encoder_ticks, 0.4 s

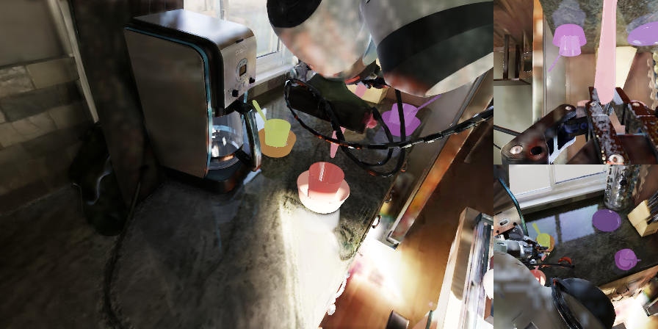R joints 18 -8 11 -132 -50 85 135, 418 -9 269, 0 -88 -47, 100 -1 3, 21. Camera 263 537 442, 51 -61 -61, -75 -66 2
2257,1954,2172,549,1478,3020,3582,21

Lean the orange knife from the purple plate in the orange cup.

2271,1978,2192,569,1478,2978,3583,0
